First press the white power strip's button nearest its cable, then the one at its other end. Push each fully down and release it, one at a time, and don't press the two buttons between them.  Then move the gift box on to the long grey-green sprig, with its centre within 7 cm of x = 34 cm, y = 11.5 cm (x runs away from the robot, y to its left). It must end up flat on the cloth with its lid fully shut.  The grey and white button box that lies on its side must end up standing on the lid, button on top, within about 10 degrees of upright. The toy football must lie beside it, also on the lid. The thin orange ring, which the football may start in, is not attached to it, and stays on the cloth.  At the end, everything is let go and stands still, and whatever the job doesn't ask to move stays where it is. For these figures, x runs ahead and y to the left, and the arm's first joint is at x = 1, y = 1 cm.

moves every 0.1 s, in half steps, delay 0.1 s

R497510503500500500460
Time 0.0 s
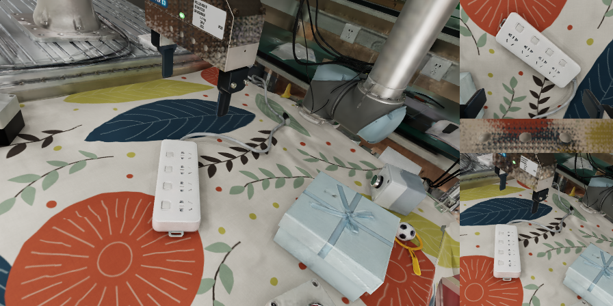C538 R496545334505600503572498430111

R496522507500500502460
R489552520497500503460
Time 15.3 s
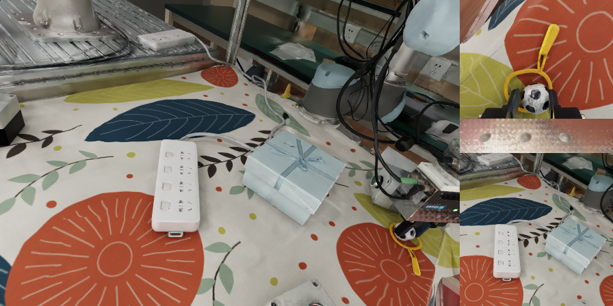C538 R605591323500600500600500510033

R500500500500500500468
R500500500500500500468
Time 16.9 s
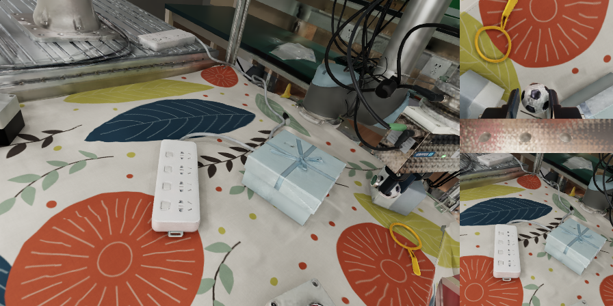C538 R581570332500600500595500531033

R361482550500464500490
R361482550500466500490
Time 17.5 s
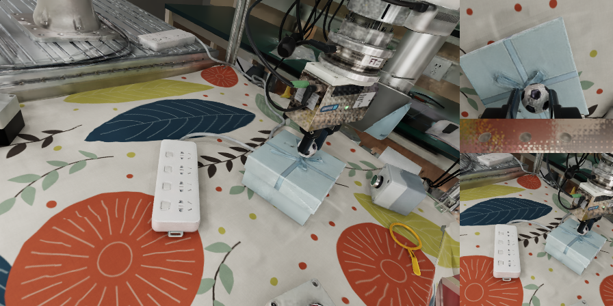C538 R546567345500600500583500555033

R451516516500492500490
R473520508
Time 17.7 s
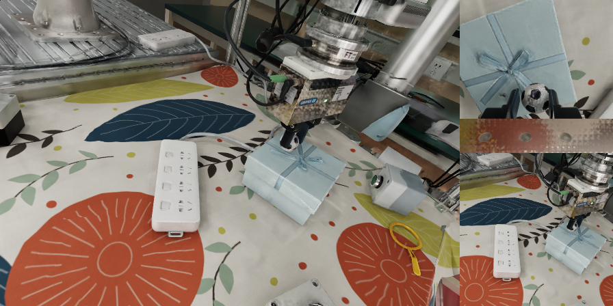C538 R540568347500600500581500558033

R496516501
R496506501
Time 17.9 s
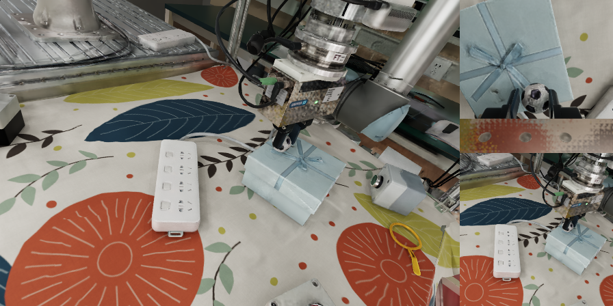C538 R539570347500600500581500558033

hold
hold
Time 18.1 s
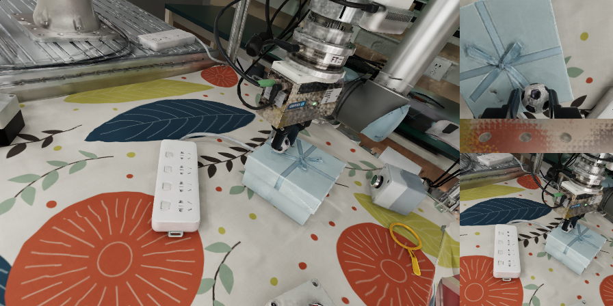C538 R539570347500600500581500558033

hold
R500506500
R500512500
R500516500
R500516500
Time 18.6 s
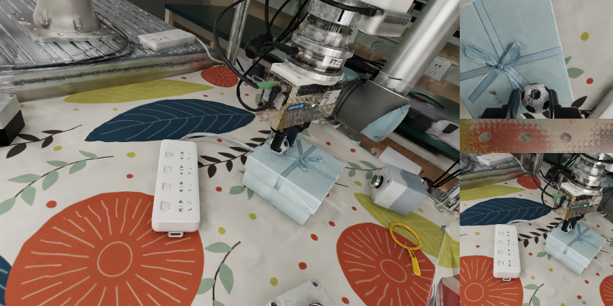C538 R539571347500600500581500558033

R500510500
R500506500
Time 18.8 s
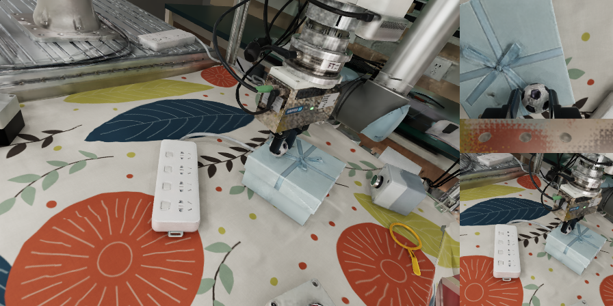C538 R539572347500600500581500558033

R500502500500500500523
R500502500500500500523
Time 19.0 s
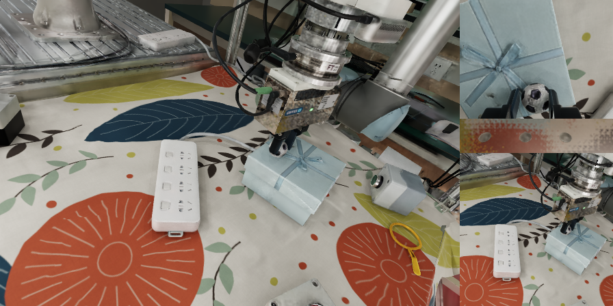C538 R539572347500600500581500558036

R500502500500500500519
hold
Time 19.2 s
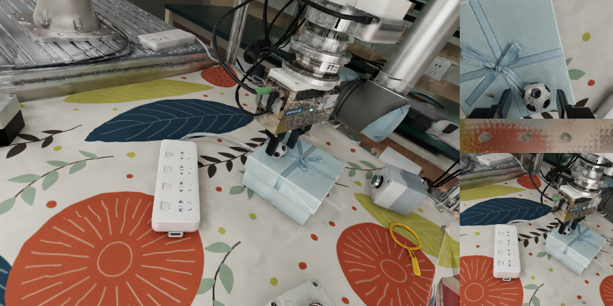C538 R539573347500600500581500558054

hold
hold
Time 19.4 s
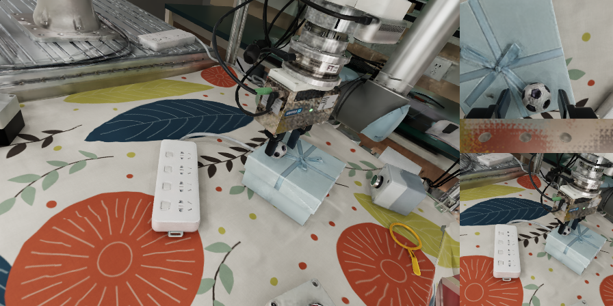C538 R539573347500600500581500558055

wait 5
R504486501
R506474499
R527460500497496497540
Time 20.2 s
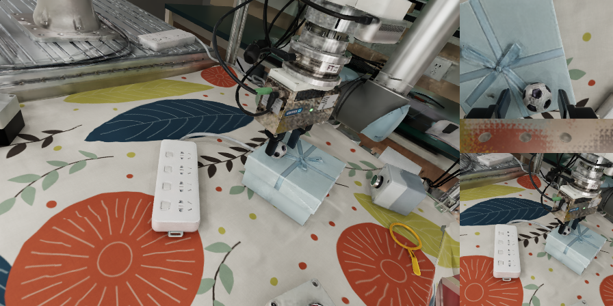C538 R540571347501600500581499558054

R545458500495492495540
R582466502490484490533
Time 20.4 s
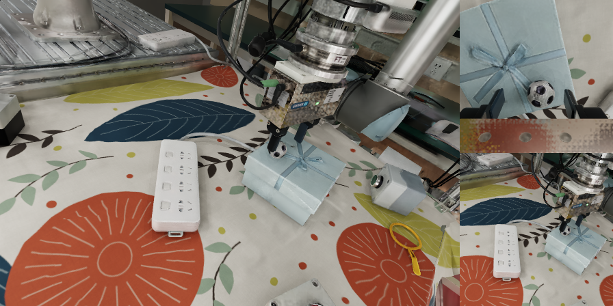C538 R543567347502600499580499560087

R602476501487478485514
R624492504483470478505
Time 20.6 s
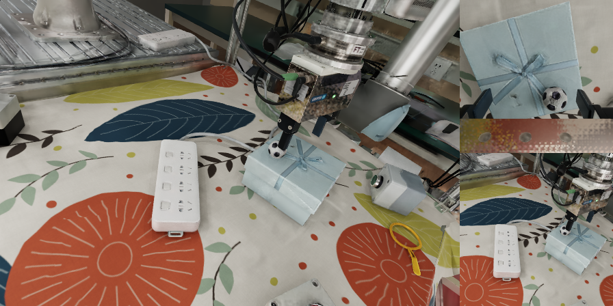C538 R552565347506600496576498565100

R629498503481464475500
R634504504478460472500
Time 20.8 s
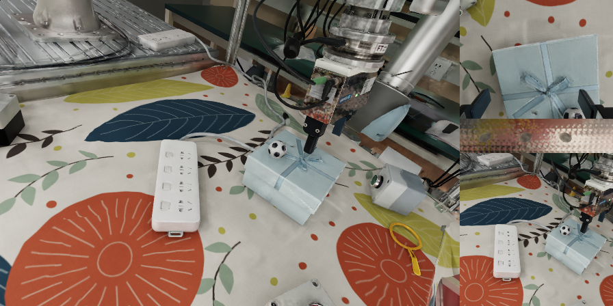C538 R567565348518598490565496575101

R636502505476458470500
R626502504478464472500
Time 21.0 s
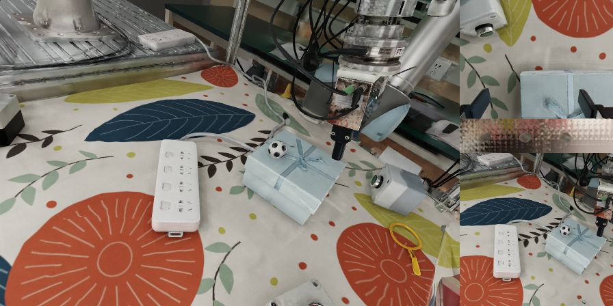C538 R579565348529595485555496584101

R616502504481468475500
R608506504486474480500
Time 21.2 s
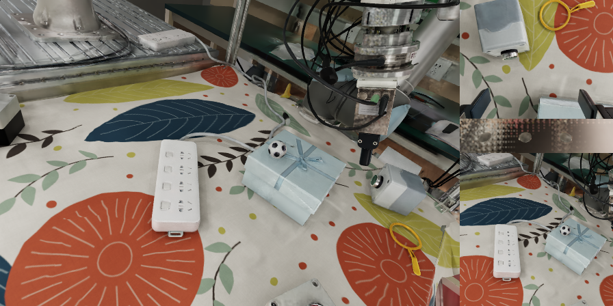C538 R587565348535592484548497588101

R610510505488476483500
R592516503491482488500
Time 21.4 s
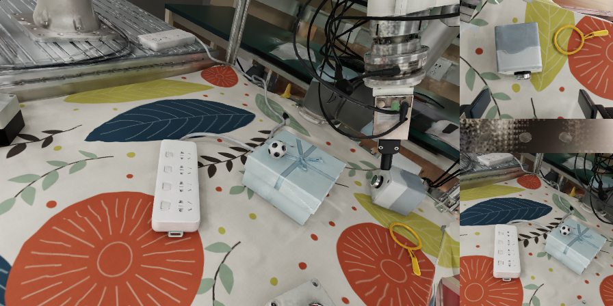C538 R597566349542589483541498591101

R576520501490486490500
R543522500495492495500
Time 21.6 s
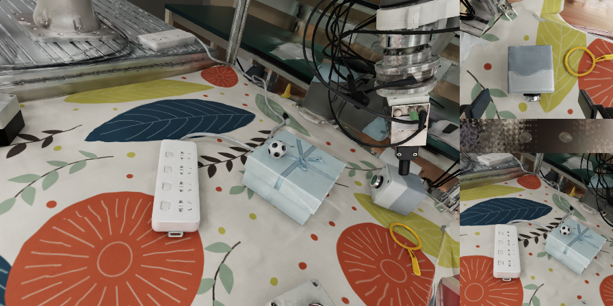C538 R604568349546587483536499593101

R527520500
R509512498
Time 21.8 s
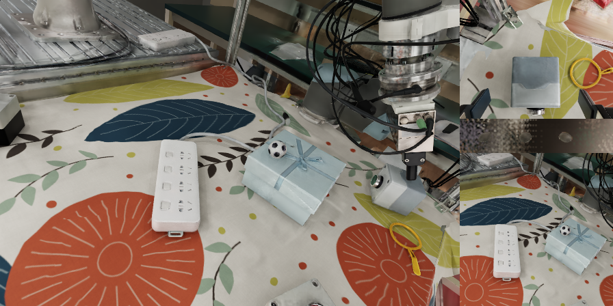C538 R607570349547587482535500594101

R504506499
hold
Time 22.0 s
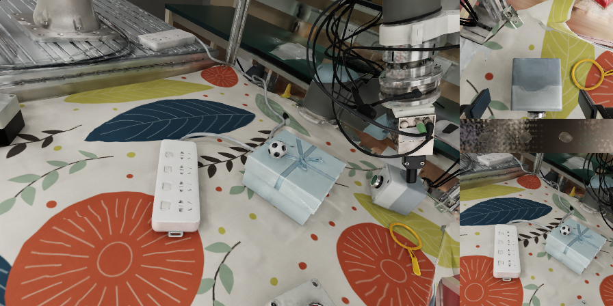C538 R608571349547587483535500594101

hold
hold
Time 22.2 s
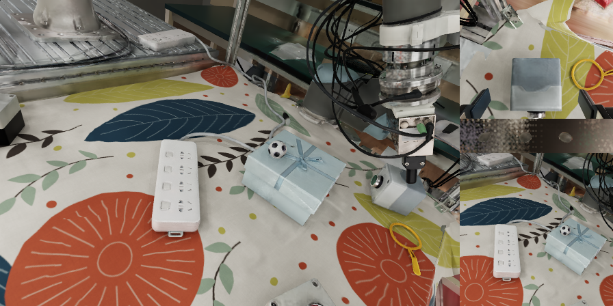C538 R608571349547587483535500594101

R504510499
R507524497
R511540496
